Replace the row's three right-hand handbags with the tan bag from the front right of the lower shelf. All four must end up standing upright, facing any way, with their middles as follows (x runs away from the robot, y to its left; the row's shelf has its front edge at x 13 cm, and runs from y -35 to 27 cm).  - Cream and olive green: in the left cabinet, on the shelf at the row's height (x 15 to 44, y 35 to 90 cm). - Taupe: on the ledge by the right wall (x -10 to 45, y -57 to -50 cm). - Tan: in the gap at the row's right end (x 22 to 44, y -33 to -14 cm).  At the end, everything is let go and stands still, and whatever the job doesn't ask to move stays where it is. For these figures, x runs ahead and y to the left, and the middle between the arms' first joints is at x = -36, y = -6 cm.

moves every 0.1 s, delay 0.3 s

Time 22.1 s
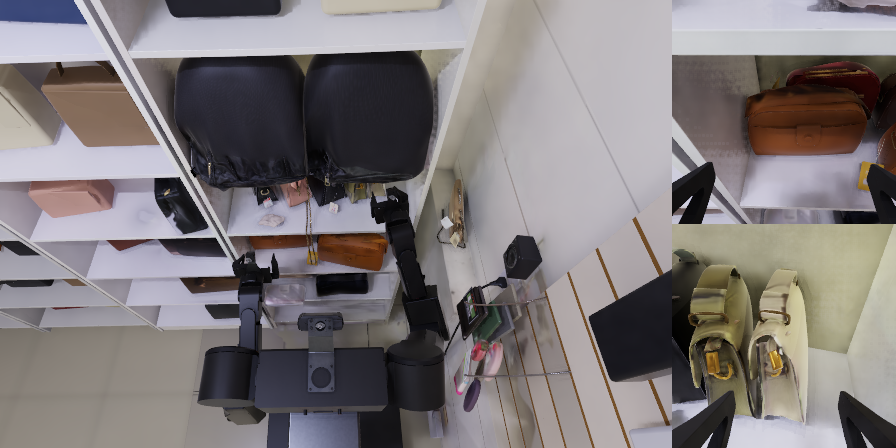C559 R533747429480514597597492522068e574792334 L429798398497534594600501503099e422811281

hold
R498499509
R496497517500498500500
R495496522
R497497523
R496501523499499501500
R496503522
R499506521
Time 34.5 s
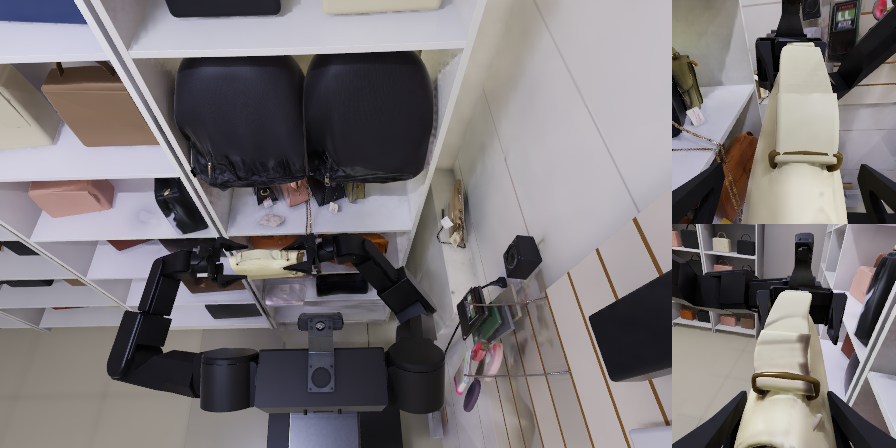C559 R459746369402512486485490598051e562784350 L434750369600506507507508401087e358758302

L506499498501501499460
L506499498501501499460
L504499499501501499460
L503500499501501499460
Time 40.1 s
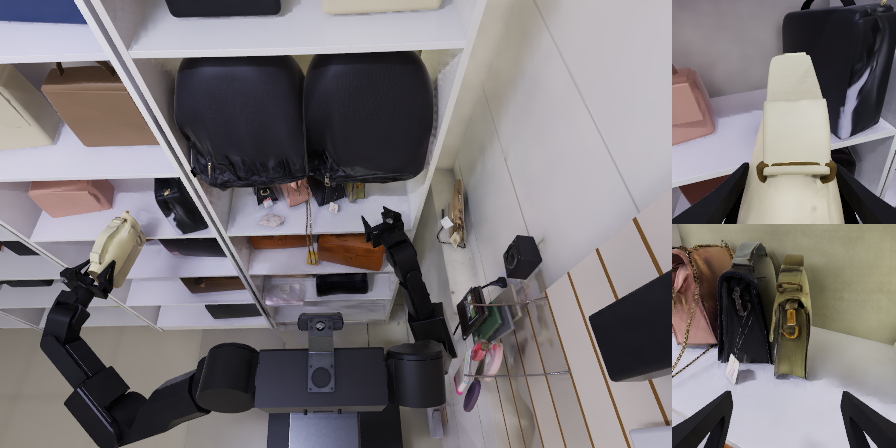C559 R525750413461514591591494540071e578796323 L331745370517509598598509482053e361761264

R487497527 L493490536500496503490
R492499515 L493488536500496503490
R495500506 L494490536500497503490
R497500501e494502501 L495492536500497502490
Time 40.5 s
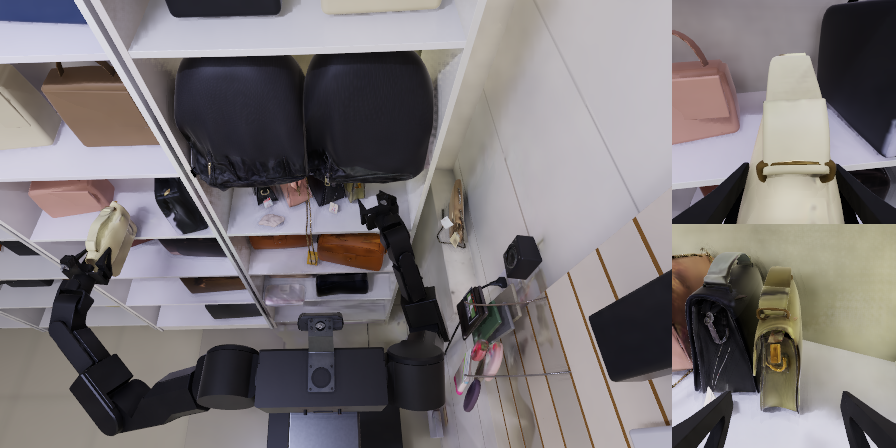C559 R521748426463514592592495538071e573793333 L325747382506509599600506494053e359761272

R497500501 L493493535499496502490
R499499501 L492491534499496502490
L491490534500496502490
L490489533501495502490
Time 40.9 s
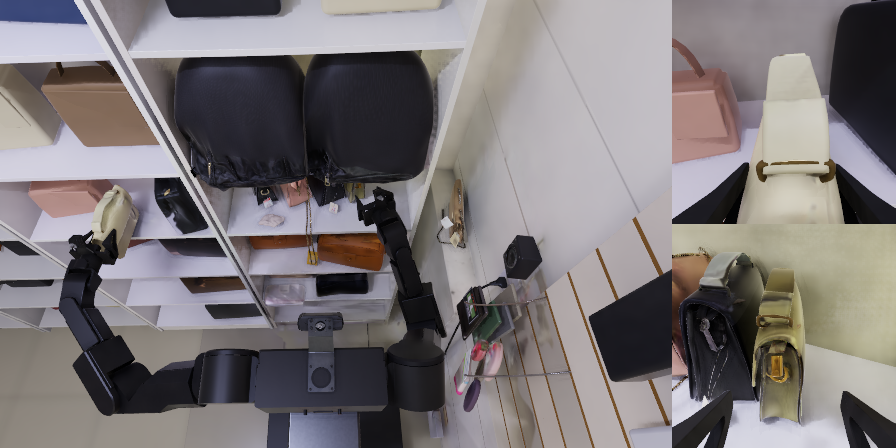C559 R519748428462514591592495539071e572792336 L324747397502508600600506498053e357758283

L490492533500495501490
L494496520
L496501519500498499490
L495503520499497500490
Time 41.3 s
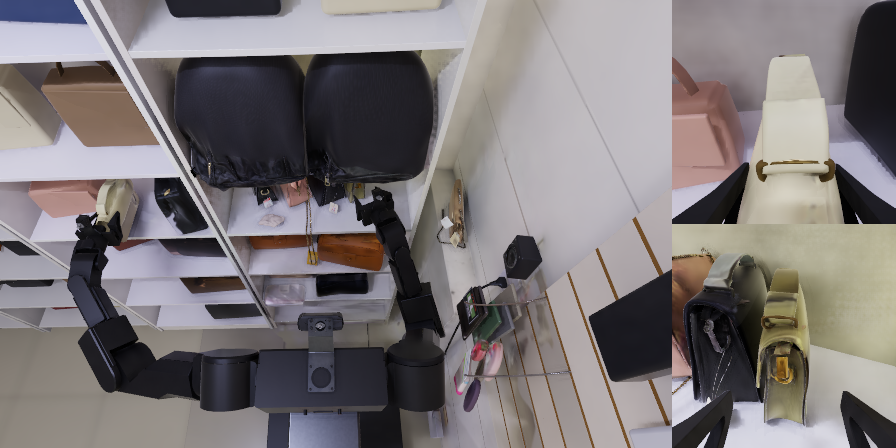C559 R518748428462514591592495539071e571792336 L322745411496509600600509503053e356756295

L495498522501497499490
L497497514
L496503508499498500490
L495507506
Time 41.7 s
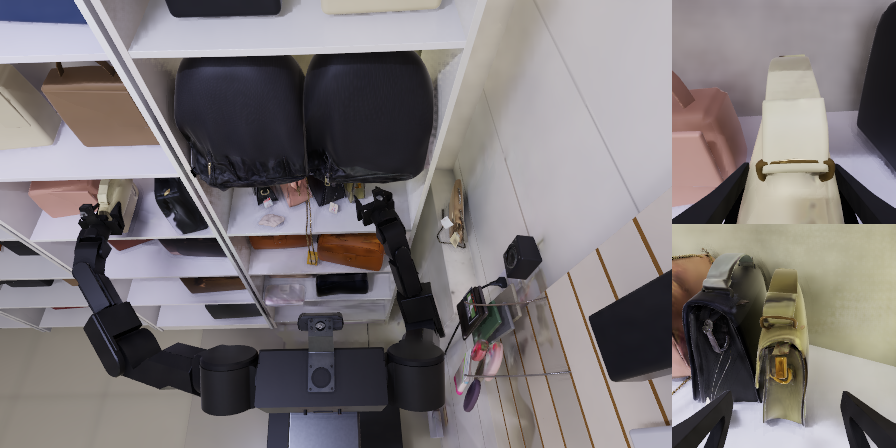C559 R519748428462514591592495539071e571792336 L321746419493509599599509506053e357754303

L498507507499499501490
L499505507
L498503504
L497504502499499502490
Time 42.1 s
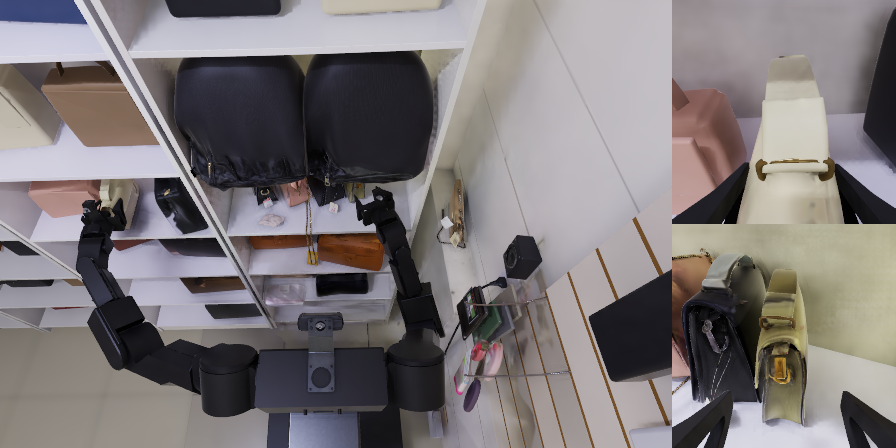C559 R519748428462514591592495539071e571792336 L321748423492510599599509507053e358754307

L498506501
L498508501
L499508501
L499508500
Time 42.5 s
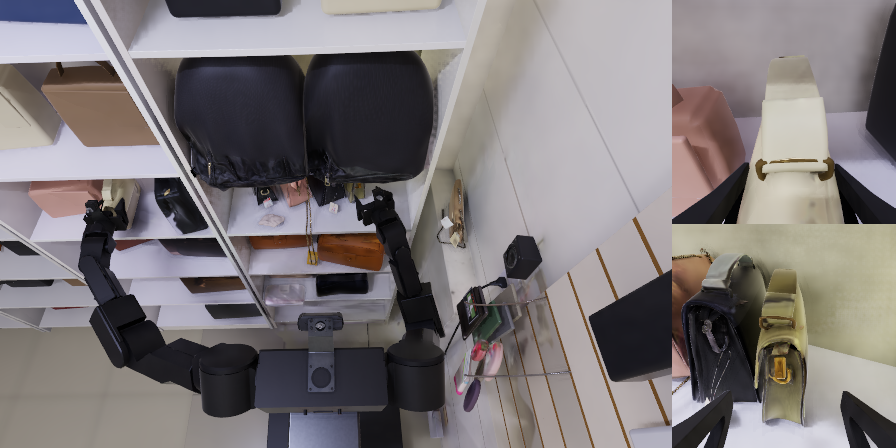C559 R519748428462514591592495539071e571792336 L321749424492509599599510508053e358754308

L499507500
L499507501
L499507501
L499507500
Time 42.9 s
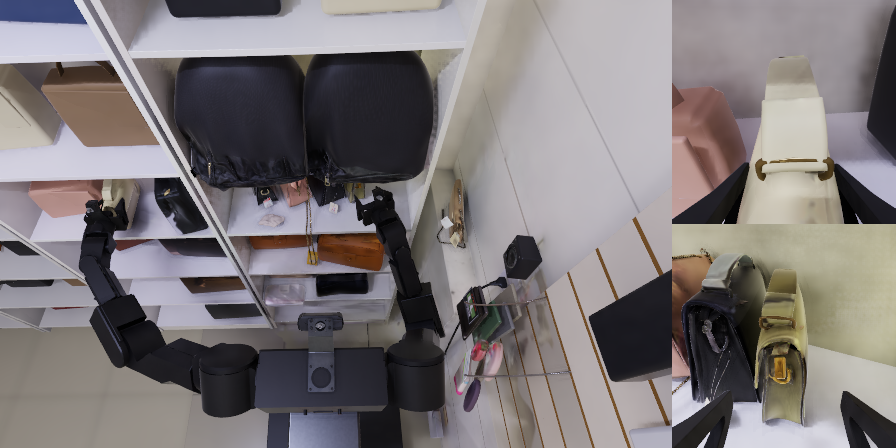C559 R519748428462514591592495539071e571792336 L321749424491509599599511508053e358754308

L499506500
L499505501
L499504501
L499504500
L499504500
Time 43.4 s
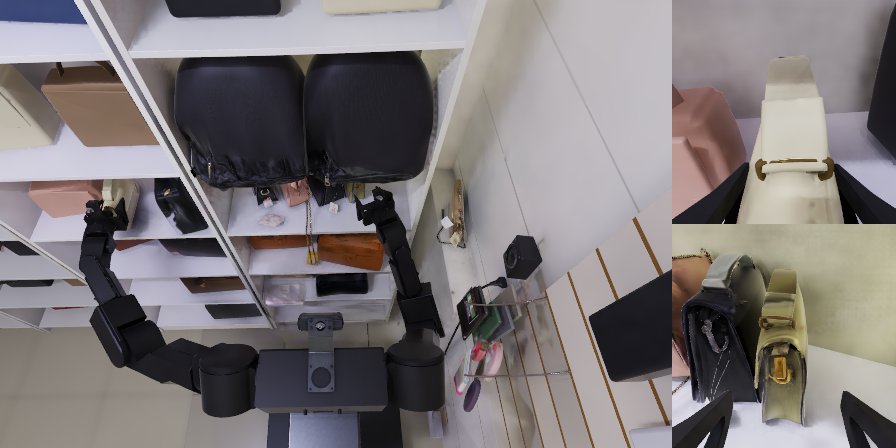C559 R519748428462514591592495539071e571792336 L321749424491508599599511508053e358754308

L499503500
L499503500
L499503500
L499503500
L499502500
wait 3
R496498509500501500500 L500501500500500500523
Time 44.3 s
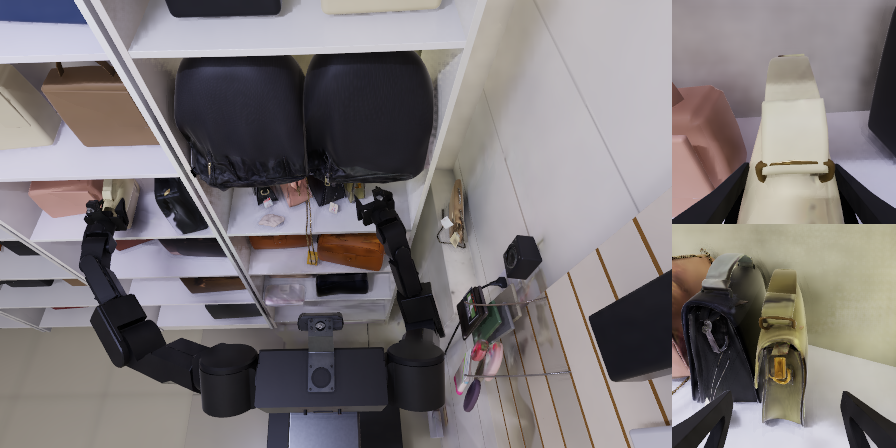C559 R519748428462514591592495539071e571792336 L320750424491509599599511508053e358754309

R492496517 L500500500500500500523
R486495522500501501500 L500500500500501500520
R484497523 L503496500
R483504521 L502496490
R486506520 L503495479
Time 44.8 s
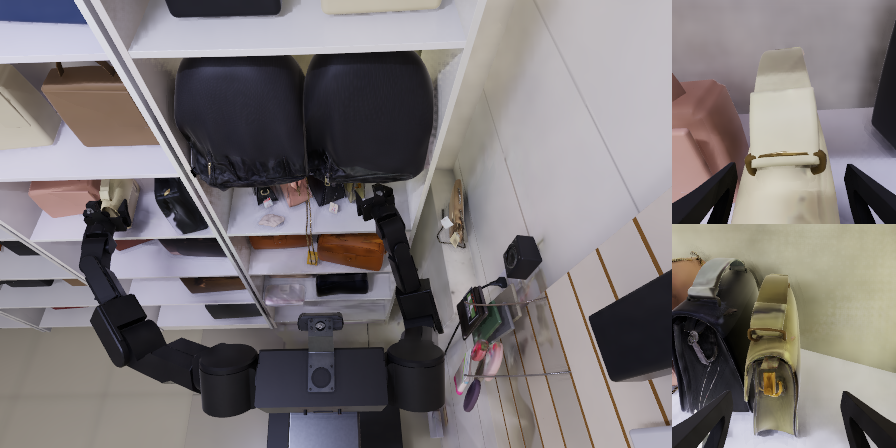C559 R519746433465513593593494536071e569791339 L320751424490510599599510509072e358755308

R489509519 L503493469
R488510519 L501486465501500503500
R490513518 L501481464502500504500
R492515516 L503479466502502504500
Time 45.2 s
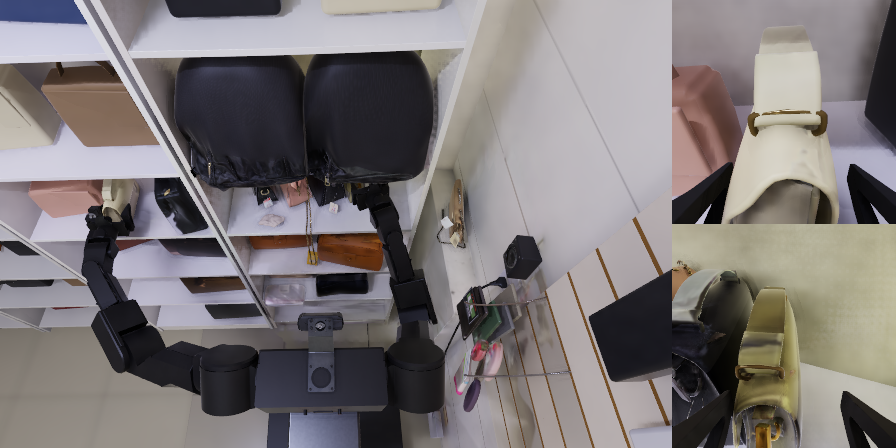C559 R516745441465512593593495535071e565788345 L321755420491511599599508508074e358757304

R494513510 L503481479502502504500
R495513510 L501481483502501504500
R495513512 L503482482502501503500
R496512509 L501485485502501503500
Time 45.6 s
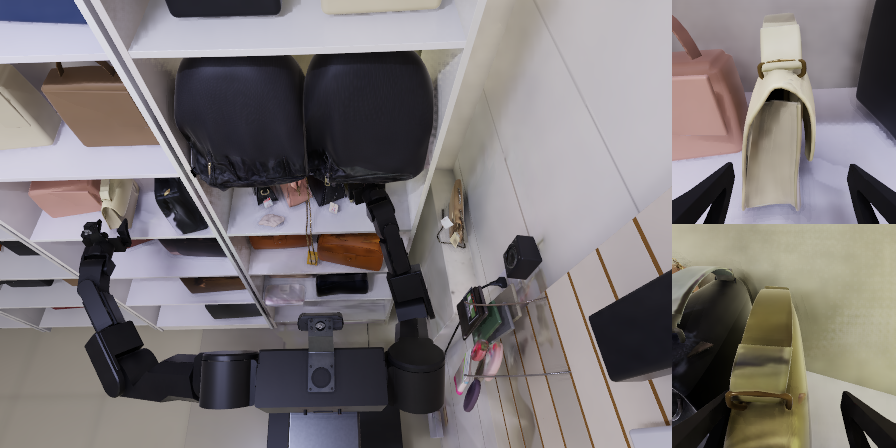C559 R513747448465512593593495536071e563786348 L322755407491513599599508508074e357760291

R496510504 L501485494502501503500
R496507501 L501484499502501502500
R496507501 L502483499502501502500
R496507500 L501483499502501502500
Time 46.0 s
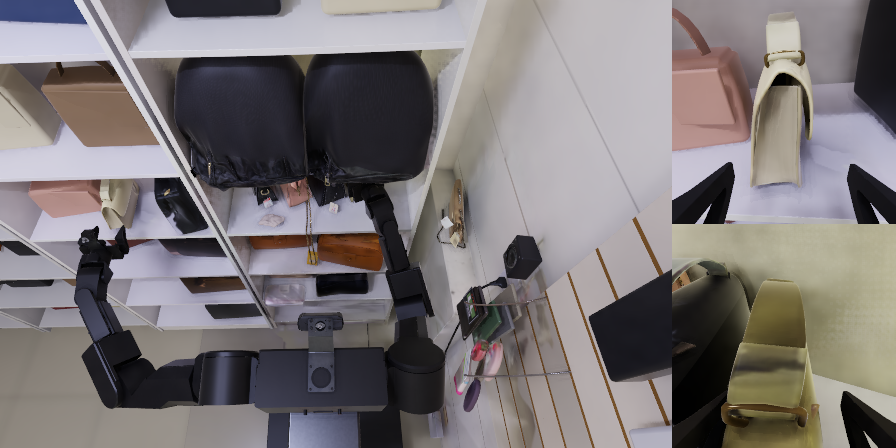C559 R513749451465512593593495536071e563785349 L322755402490513599599509509074e358760285

R496506500498500499460 L501484499502501503500
R497505500499501499460 L500488499
R500504500499501500460 L500493500
R500504500499500500460 L500498500
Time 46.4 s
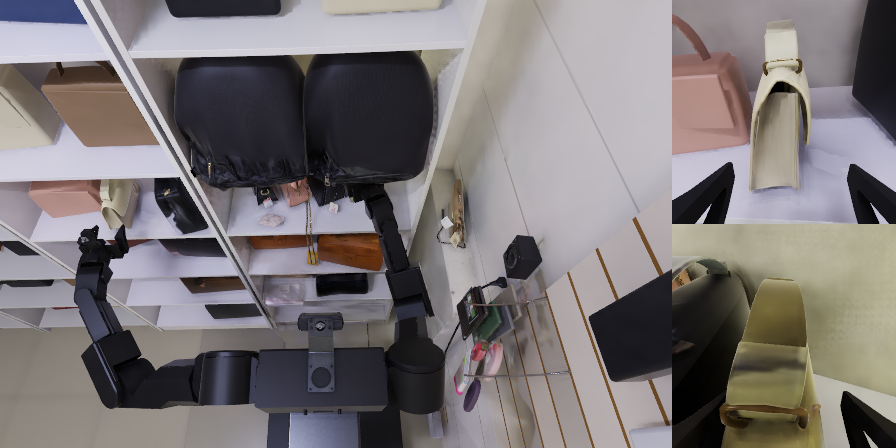C559 R512750451464512593593495536064e563785349 L322753402491511599599510508074e357760285

R501503500499500500460
R501503500499500500460
R500502500
hold
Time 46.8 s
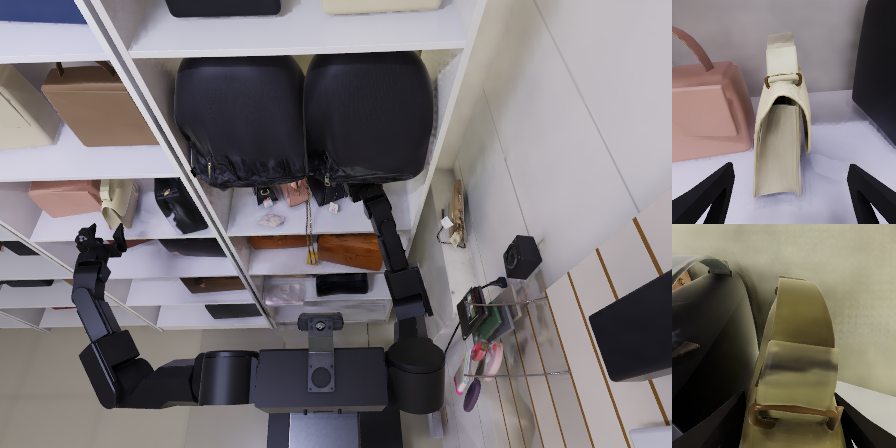C559 R512750451465512593593495536054e562785349 L322751402491511599599511508074e357759285

R502496498501501500490
R503492496502501501490
R503488494
R502488494
R501487493504500501490
R501484493505500501490
R501482491505500501490
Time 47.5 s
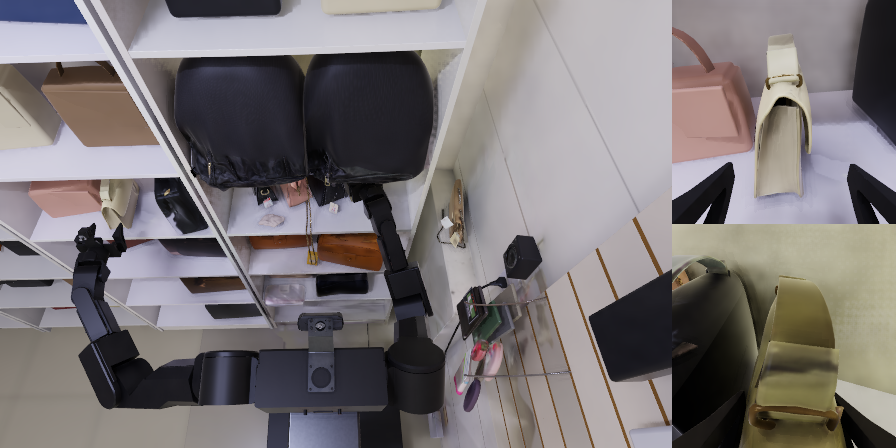C559 R512750451466513593593495535054e562785349 L322750402491511599599511508074e357759285

R502480491505500501490
R502479492505500501490
R502480493505500501490
R502483494505500501490
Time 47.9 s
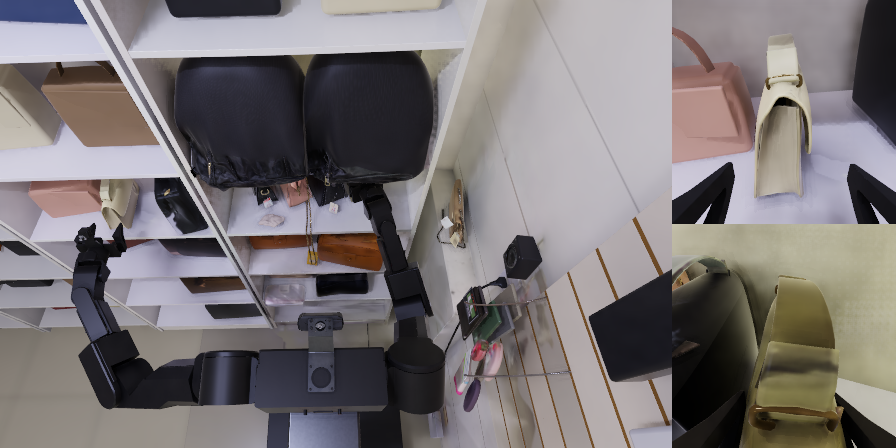C559 R512750450466514593594496535054e562785349 L322750402491511599599511508074e357759285

R502483494505500501490
R502483494505500501490
R502483494505500501490
R502485496505500501490
R501488498504500501490
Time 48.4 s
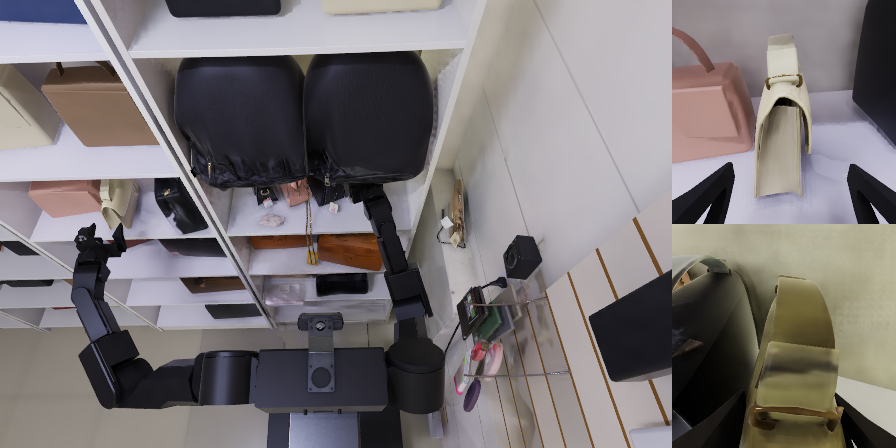C559 R512749450466514593594496535054e562785349 L322750402491511599599511508074e357759285

R501494499
R501496499
R501497500
R500498500
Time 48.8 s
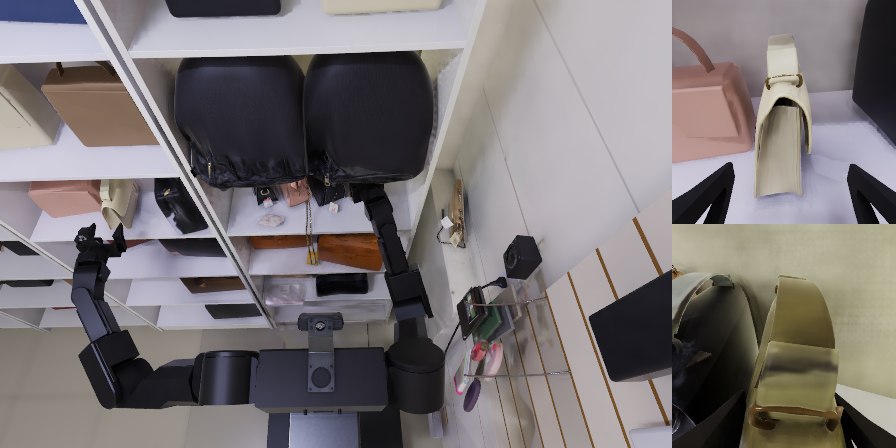C559 R513746448466510593594496535054e562786348 L322750402491511599599511508074e357759285

hold
hold
hold
R504499489 L507499495500504499500
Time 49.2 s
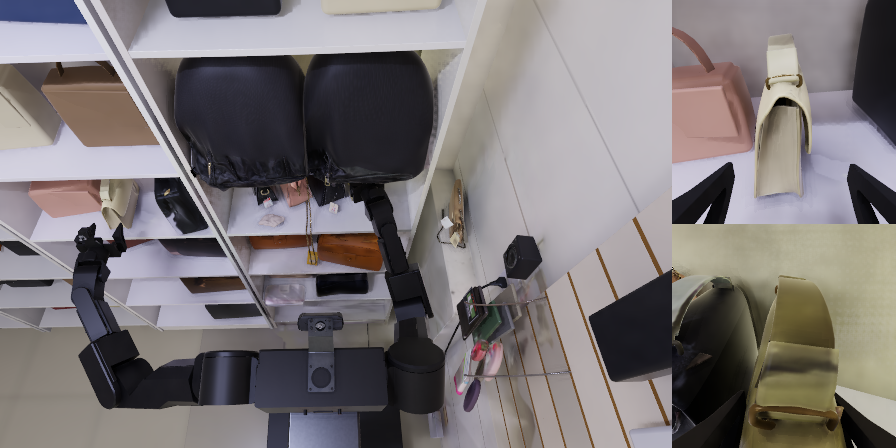C559 R513746448466509594594496534054e562786348 L322750402491511599599511508074e357758285

R507499477 L513499491500508498500
R511500467501499499490 L515498485499511499500
R512502463 L519496484499512499500
R511502467 L513497485499509499500
R508501467 L517497486499511499500
R508498465501499500490 L520498484499513499500
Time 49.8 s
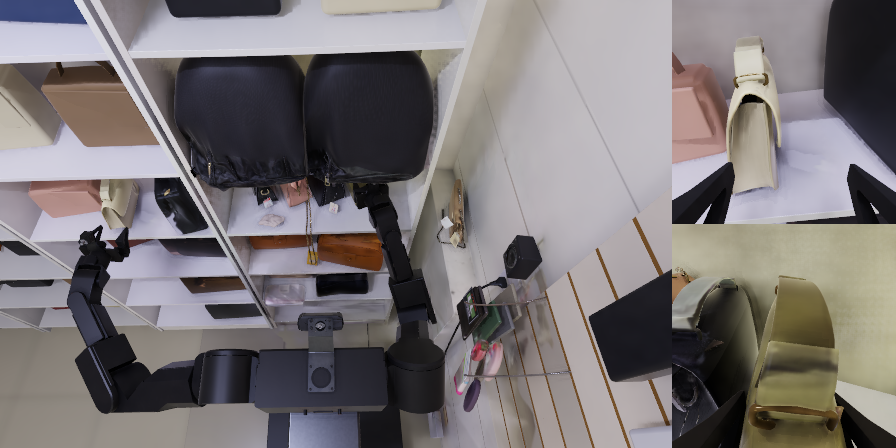C559 R517744440467509594594494534054e565788344 L329750398505511599599509494074e356757282

R509499467 L515497485499510499500
R510501467 L513498486498509499500
R510501465501499500490 L517499484498512499500
R509501467 L514499486499510499500
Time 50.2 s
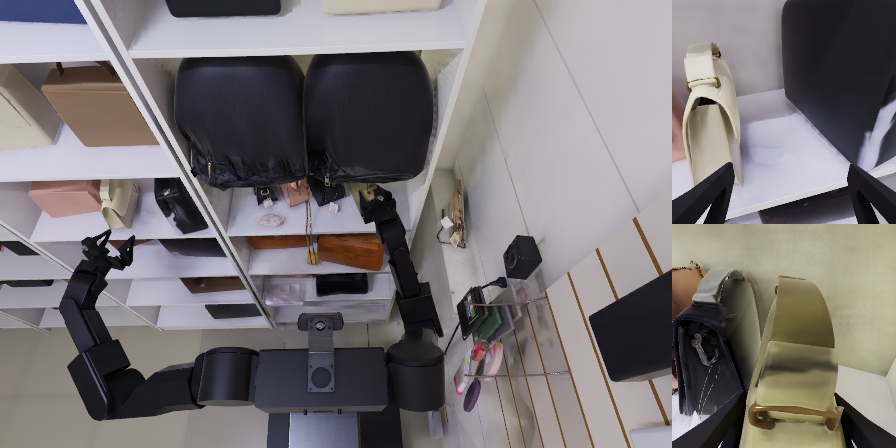C559 R521745427467509594594492534054e570793335 L337749392523512597597507476074e355754278

R508502466 L512500486499509498500
R506502464500498500490 L516501484498511497500
R505501467 L512502487498509499500
R500502468500496499490 L516501487498510500500
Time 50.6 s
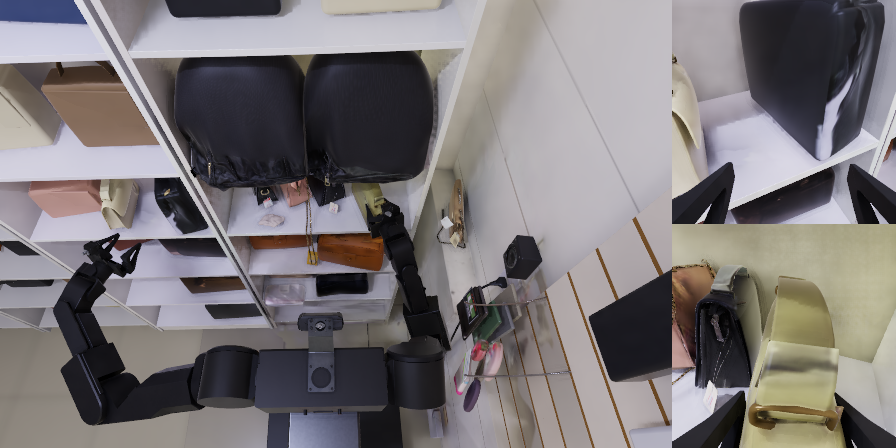C559 R526745415467508594594491534054e575796326 L345747386539512591591505460074e354751276

R494502467499494500490 L523501485498513498500
R487502465500492500490 L528504485498515500500
R482502467500491500490 L531505487498515500500
R477503470499489500490 L534504488498514499500
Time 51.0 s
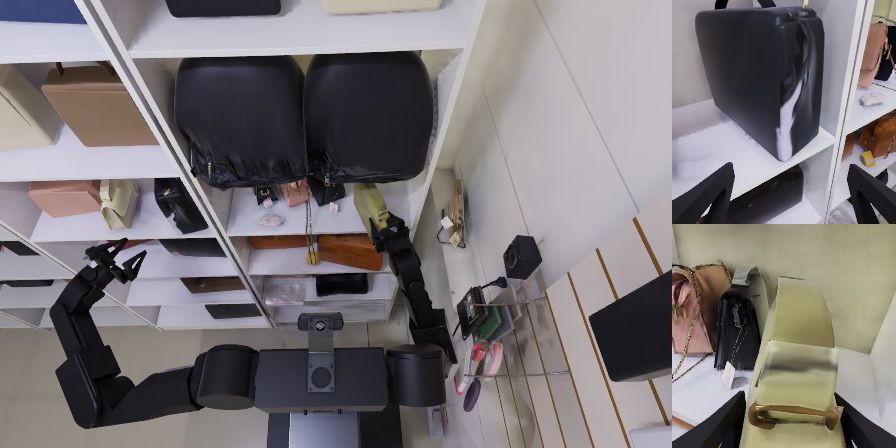C559 R527744403464507593592491537054e579798318 L353746380554511583583503445074e353747274

R473504472499488500490 L536504488498514501500
R471505474499488500490e493506493 L538503489500514501500
R469506474498486500490e492506494 L538502490500514500500
R468506476497486501490 L538502491500514500506
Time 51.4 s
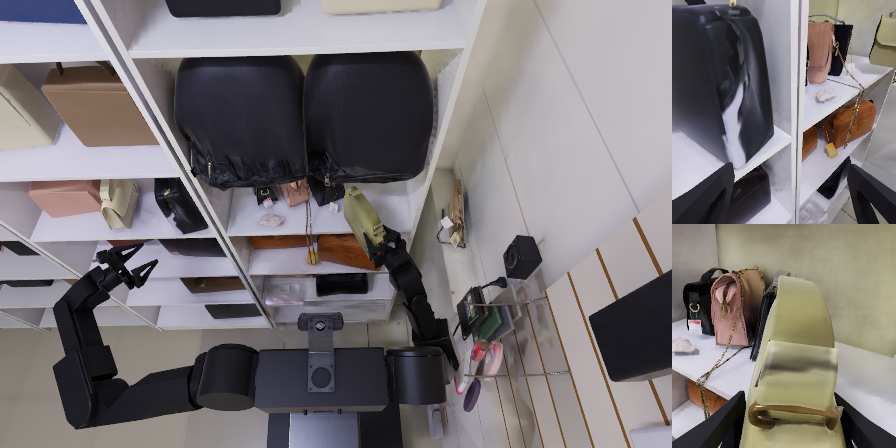C559 R522743391453506588588490547054e581799312 L365746375570513570571502429074e352743275

R466505477498485501490 L537499492501513501506
R464504480498483501490 L538498491502513501505
R464503483498482500490 L539499490501514500500
R463501490499481500490 L538500491501514500500
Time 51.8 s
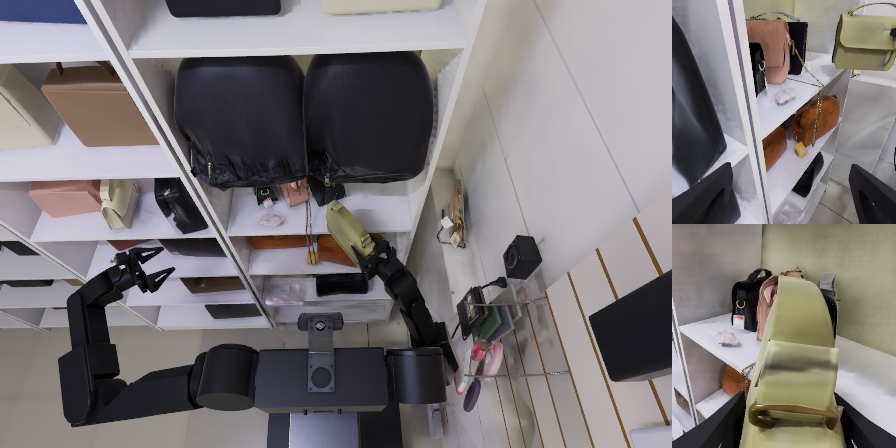C559 R511744382439507579578489562054e580800311 L378748371581514557557502418077e352742276

R464503497498481500490e491496524 L537500491501514501500
R466507502496482499490e489496525 L538499490501513500500
R465508503496482500490 L538499490501514500500
R464506502497482500490 L538500489501514501505
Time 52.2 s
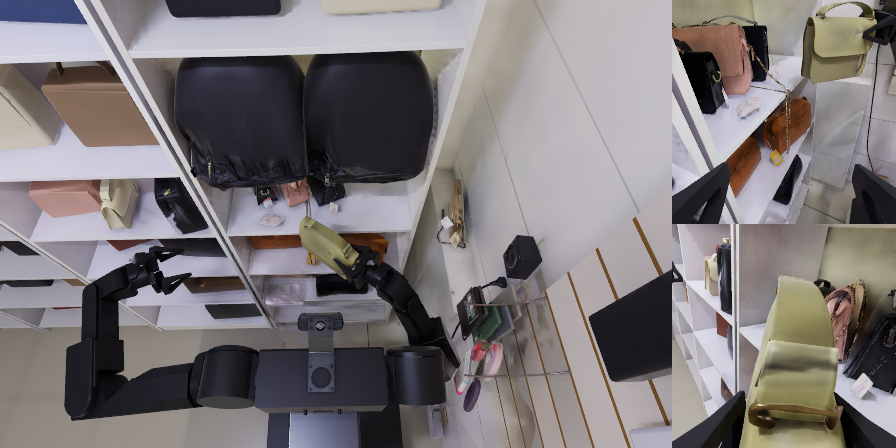C559 R498743373420507560559487580054e580798316 L392748368590513541541503409080e351741280

R464507502496482499490 L537499490501513500505
R463506502496481499490 L533500490501512500500
R464505502496481500490 L529500492501511499500
R465505502496482500490 L518499496501506498500
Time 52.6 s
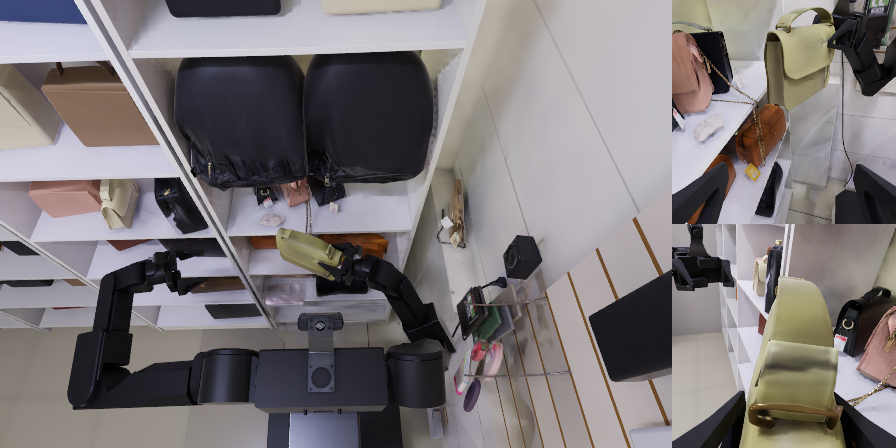C559 R485744372408509538536487592054e576795326 L406747365596514525525505403083e351741285

R468507503495484499490 L510500498500503498500
R475506504496489499490 L505501499e500501502
R479505504496491499490 L505501499
R481504502496491500490 L503502500
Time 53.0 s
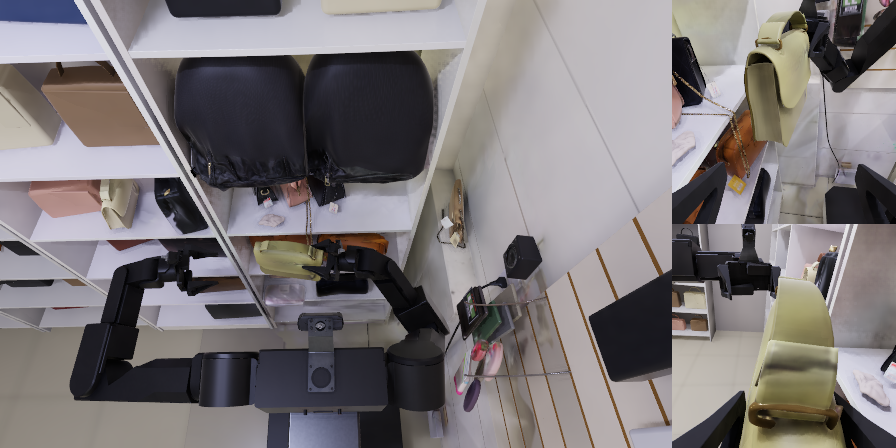C559 R472744370401510512511487599054e572791337 L414747363598515515514506401084e351741289

R482502502497492500490 L503501499
R484503501497493500490 L503500499
R486503501497494500490 L502500499
R490502502496496500490
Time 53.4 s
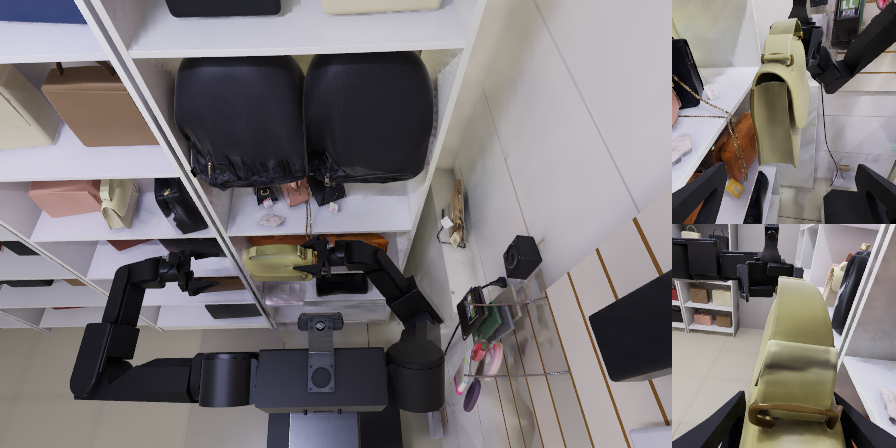C559 R466745369401512499498488599054e568787344 L415747363598514514514506401084e351741289

R490501501497496501490
R489502500497495500490
R487502500497495500490
R488502501498495500490
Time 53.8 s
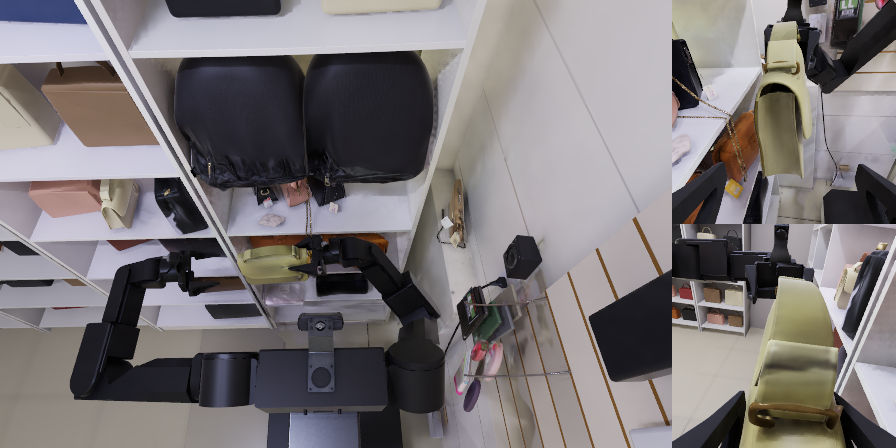C559 R463746369401512493491488599054e565786347 L415747363598514514513506401084e351741289

R491502501497497500490
R494501502496499500490
R495501500497499501490
R495502500498498501490
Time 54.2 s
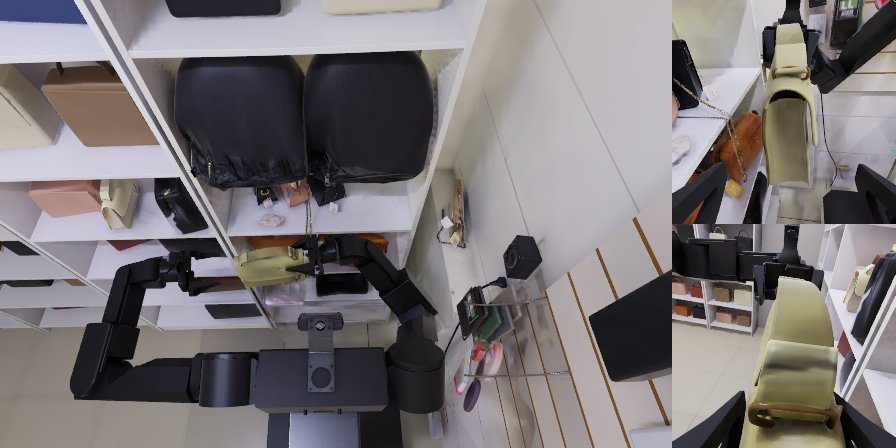C559 R460746369402513488486488598054e564785349 L415747363598514514513506401084e351741289

R495502501497499500490
R495502501497499500490
R496501499
R497501500
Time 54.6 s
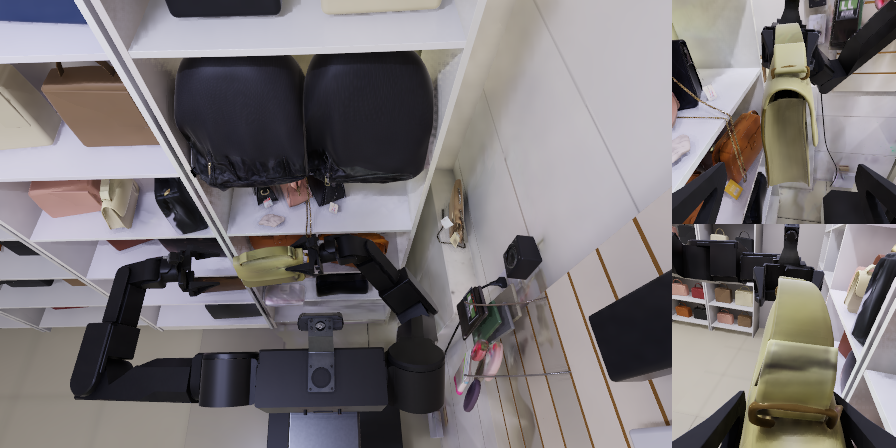C559 R460746369402512487486488598054e563784349 L415747363598514514513506401084e351741289

hold
hold
hold
hold
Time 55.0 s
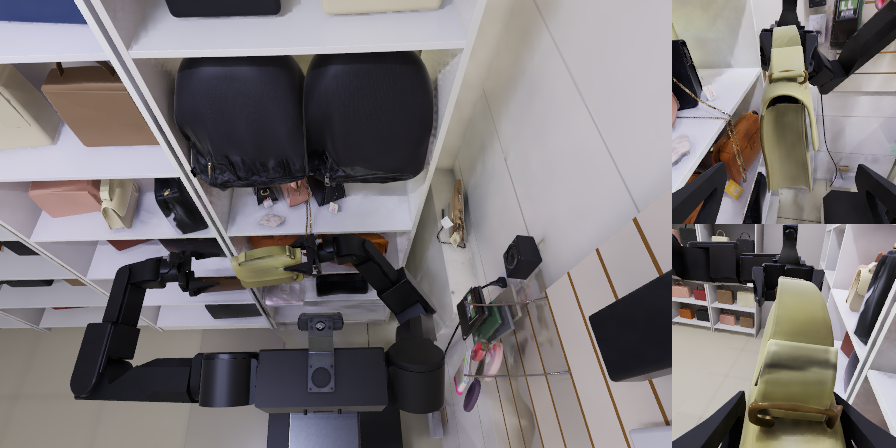C559 R459746369402512486485490598054e562785349 L415747363598514514513506401084e351741290

L510500501
L520499502500501500500
L527498498501504500500
L527497498501503500500
L526497499
L525498498
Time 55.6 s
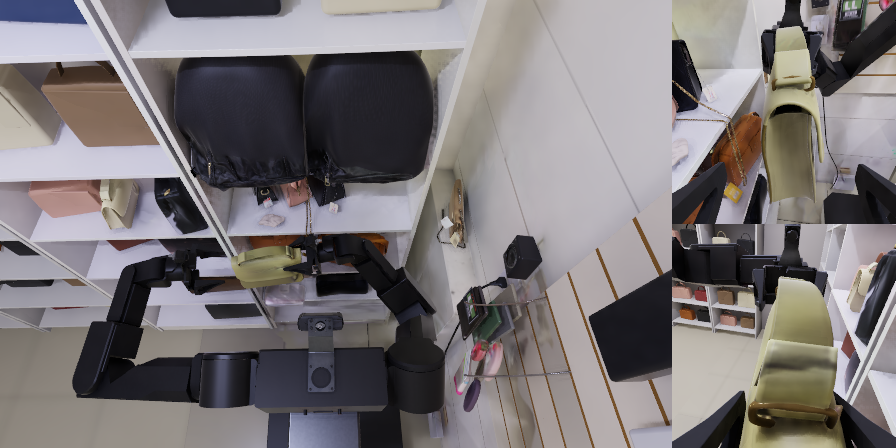C559 R459746369402512486485491598054e562785349 L420747364598514514513505401084e351742291

L524499499
L523499499
L522498499
L520498499
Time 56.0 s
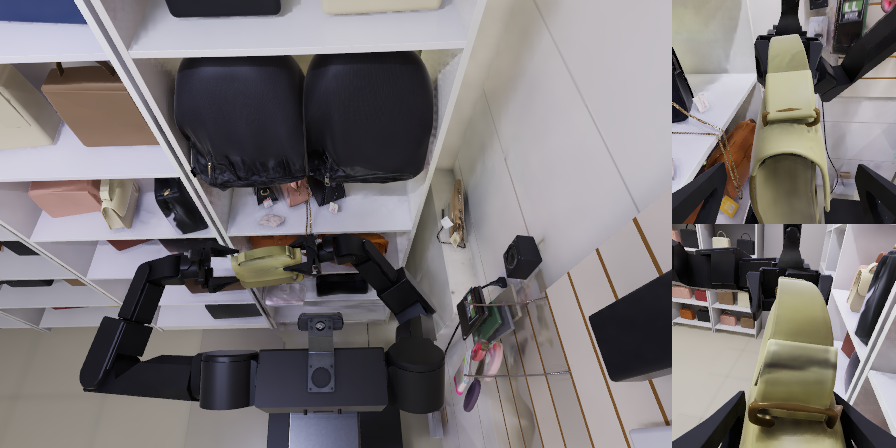C559 R459746369402512486485490598054e562785349 L429746365598513513513505401084e353745294

L512499498
L505499498
hold
hold
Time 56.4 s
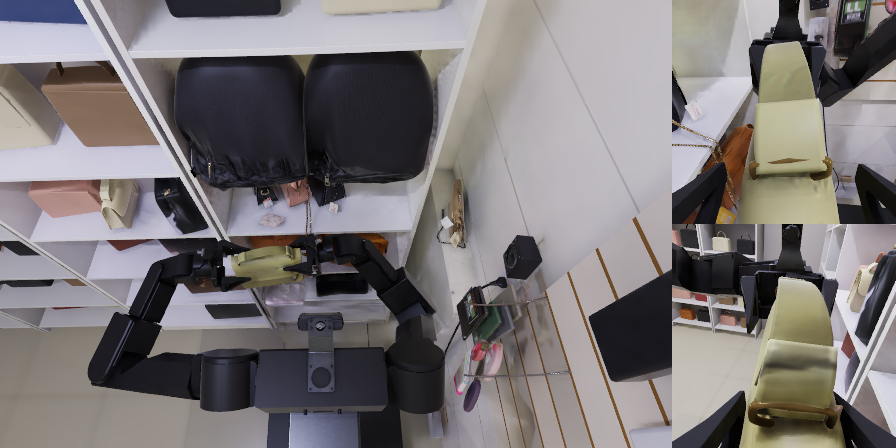C559 R459746369402512486485490598054e562785349 L437746365598513513512506401084e354749298

L499500500500500500460
L499500500500500500460
L499500500500500500460
L499499500500500500460
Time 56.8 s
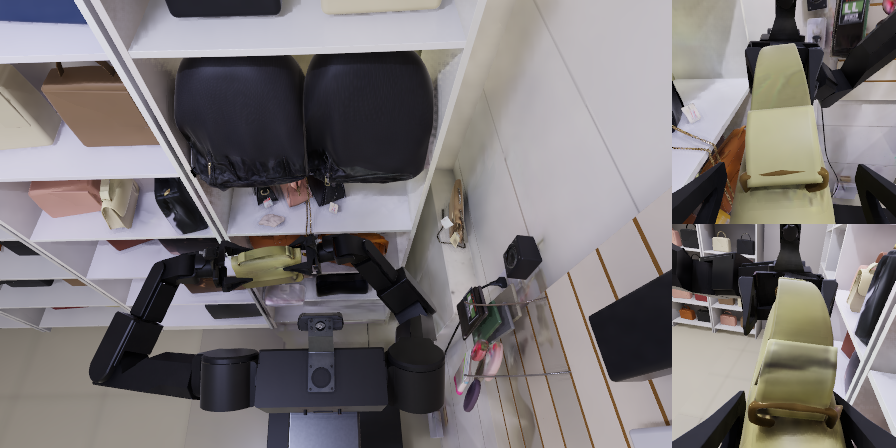C559 R459746369402512486485490598054e562785349 L438746365598513512511506401077e354749298

L499499500500500500460
L499500500500500500460
hold
hold
